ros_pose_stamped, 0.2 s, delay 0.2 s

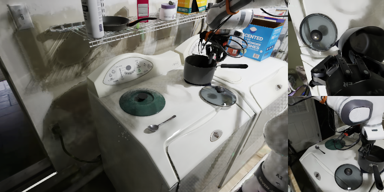R 516 -323 148, 8 -3 -100, 100 -2 8, 33. Camera 10 526 567, 66 -48 -58, -59 -81 1
pose: {position: {x: 0.5162, y: -0.3228, z: 0.1484}, orientation: {x: 0.713, y: 0.700, z: 0.019, w: 0.038}}
gripper: {position: 0.0333}

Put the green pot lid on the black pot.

pose: {position: {x: 0.5282, y: -0.2553, z: 0.1667}, orientation: {x: 0.707, y: 0.707, z: 0.010, w: 0.031}}
gripper: {position: 0.0426}
